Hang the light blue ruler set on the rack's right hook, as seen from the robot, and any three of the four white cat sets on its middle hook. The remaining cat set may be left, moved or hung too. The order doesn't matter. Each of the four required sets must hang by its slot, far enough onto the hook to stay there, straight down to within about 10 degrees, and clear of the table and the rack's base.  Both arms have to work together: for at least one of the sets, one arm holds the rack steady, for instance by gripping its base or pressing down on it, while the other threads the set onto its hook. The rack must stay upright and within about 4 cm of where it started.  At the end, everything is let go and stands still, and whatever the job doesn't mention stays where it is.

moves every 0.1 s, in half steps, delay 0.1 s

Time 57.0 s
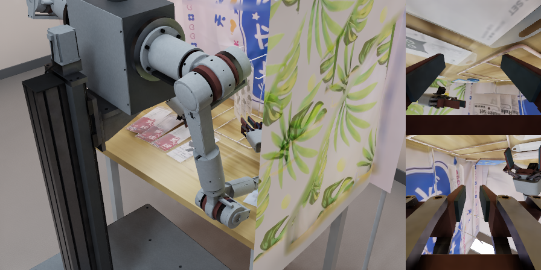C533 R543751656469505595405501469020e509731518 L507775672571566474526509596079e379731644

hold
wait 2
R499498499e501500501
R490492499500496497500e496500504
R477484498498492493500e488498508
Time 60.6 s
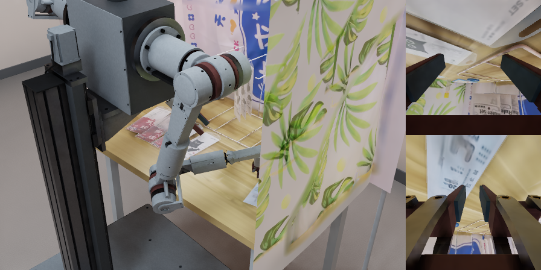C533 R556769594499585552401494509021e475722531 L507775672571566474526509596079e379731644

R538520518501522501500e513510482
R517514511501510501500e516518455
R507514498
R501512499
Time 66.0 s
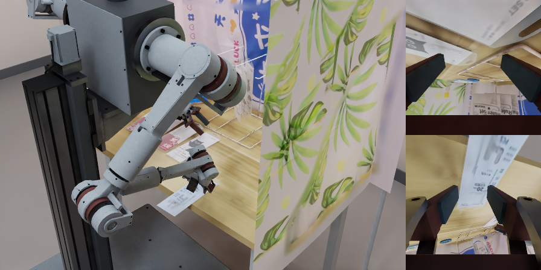C533 R499768577498583556415469543043e439688470 L507775672571566474526509596079e379731644

R443488491511530550500
R451488482511528545500e473464505
R470480453517526535500e477436468
R488472427524528524500
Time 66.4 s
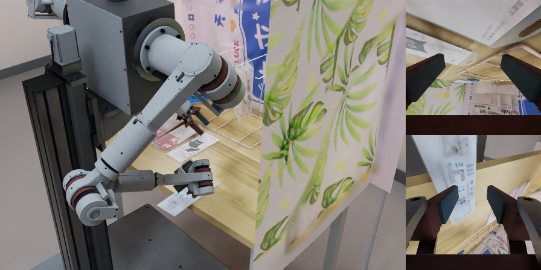C533 R488764574482573566442438553043e434681471 L507775672571566474526509596079e379731644

R498478417526522521500
R503486411528516523500
R511506437534506528500
R511526464538496535500
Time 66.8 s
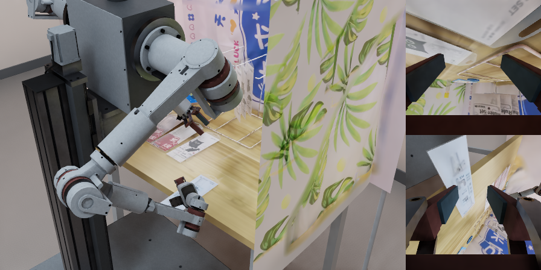C533 R487760558481553583464418544043e437672458 L507775672571566474526509596079e379731644

R516538479540490536500
R519540488541488538500
R518538492535490532500
R518534495530492527500
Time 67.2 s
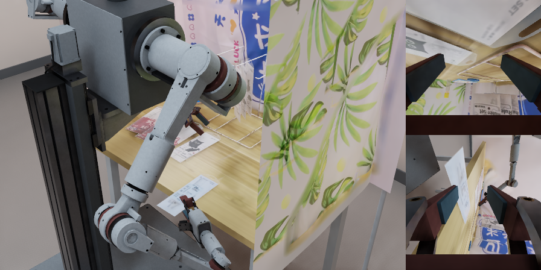C533 R490766554465518592488402514043e456693455 L507775672571566474526509596079e379731644

R514520499521494519500
R510512501512496511500
R506506503506498503500
hold
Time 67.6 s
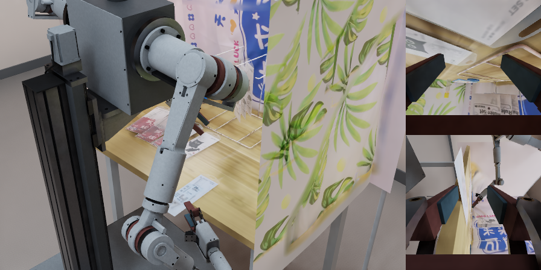C533 R491770553460501592500400501043e468706460 L507775672571566474526509596079e379731644

hold
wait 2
R497508503
R496518507
R492524520
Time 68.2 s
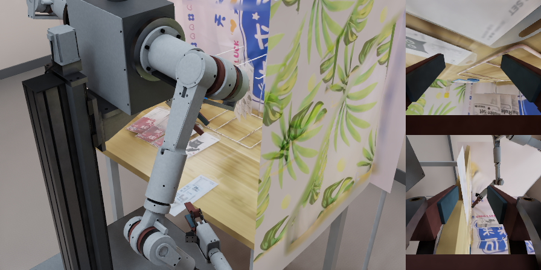C533 R492771553460500592500400500043e469707461 L507775672571566474526509596079e379731644

R487526529
R486514533
R486506536
R490502526
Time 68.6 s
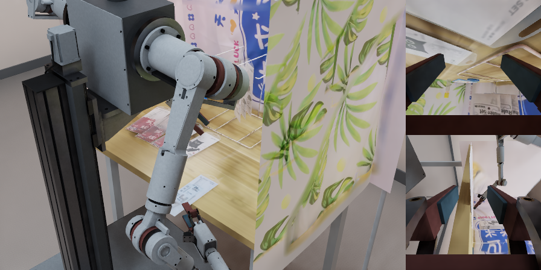C533 R489775559460500592500400500043e469709464 L507775672571566474526509596079e379731644

R494502516
R496502507
hold
hold
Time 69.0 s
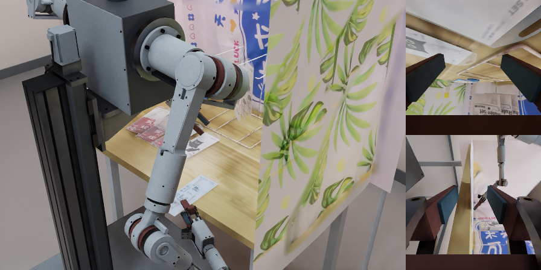C533 R488776562460500592500400500043e468710466 L507775672571566474526509596079e379731644

hold
R500500500500500500460
R500500500500500500460
R500500500500500500469
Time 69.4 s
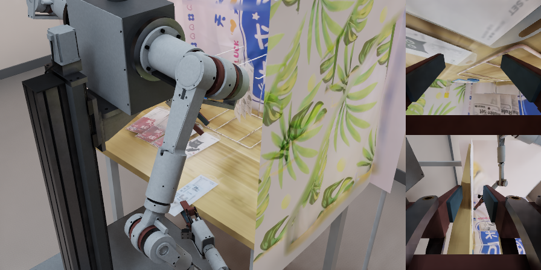C533 R488776562460500592500400500021e468710466 L507775672571566474526509596079e379731644

R500500500500500500488
hold
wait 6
R500482500
R500466500
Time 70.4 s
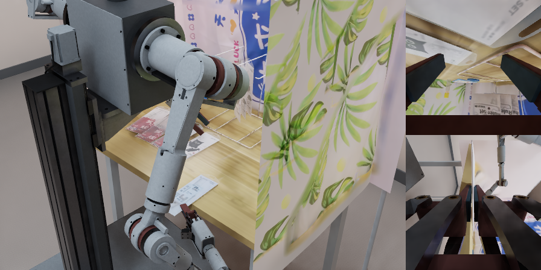C533 R488775562460500592500400500003e467709466 L507775672571566474526509596079e379731644

R477456519500502500497
R455450540
R433454561501506499497
R427462574503508497497
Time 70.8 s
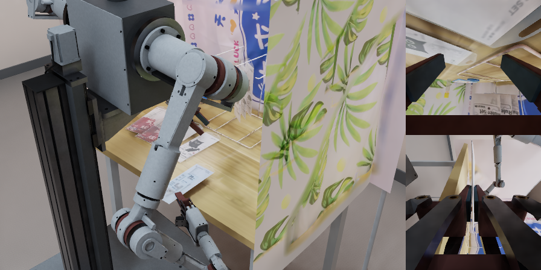C533 R482766568461500592499400500003e459704466 L507775672571566474526509596079e379731644

R455456570504508487497
R486450566504508474497
R528446555508510459497
R560440550510510447497
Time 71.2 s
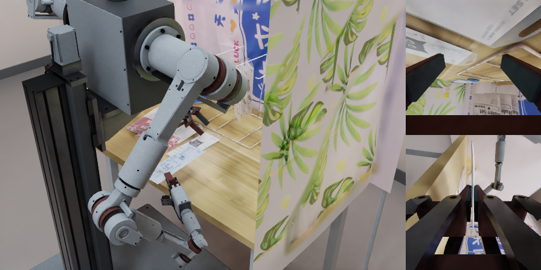C533 R475757583467503594484401497003e447697472 L507775672571566474526509596079e379731644

R577442546511510443497
R586444546511512440497
R590454544511512440497
R596460547511512440497
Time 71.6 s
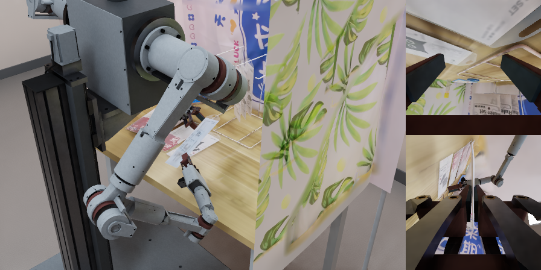C533 R491745592478507597443418493003e444697476 L507775672571566474526509596079e379731644

R603470548511514440497
R606480547513514439497
R611490547513514439497e547552532
R611496547513514441497e555556534
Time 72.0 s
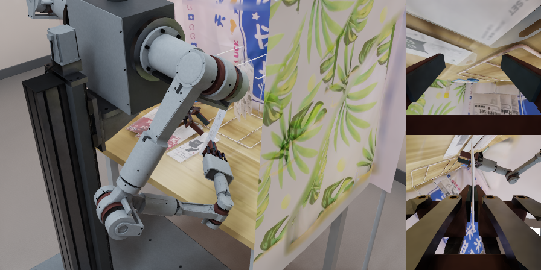C533 R513740603491506599411454495003e449705484 L507775672571566474526509596079e379731644

R611500547513514444497
R610502549512514446497
R592502551508510464497
R572500552505504480497
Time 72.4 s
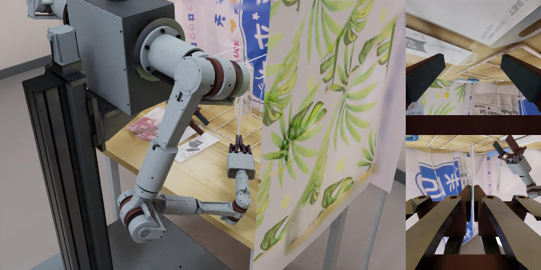C533 R536741613502499600400494502003e460716494 L507775672571566474526509596079e379731644

R550500543501502490497e550530519
R537498536e542522511
R518502525
R511500515
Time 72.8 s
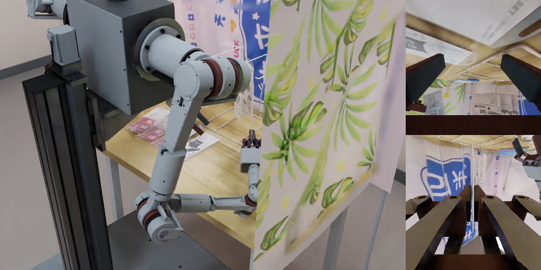C533 R546741621504497600400500504003e469721499 L507775672571566474526509596079e379731644

R506500505
hold
hold
hold
